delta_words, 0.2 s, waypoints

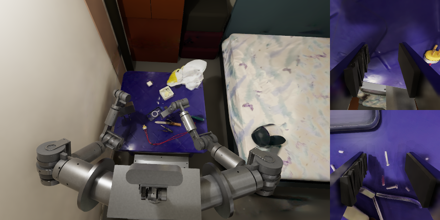R 32 1369 560, -14 97 19, 82 0 58, 39. L -298 1295 479, 10 95 -30, 95 0 31, 30. Camera 1398, 1 92 40, 100 -1 0

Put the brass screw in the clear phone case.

R right 1 down 8 away 1 close 7 L right 0 open 1
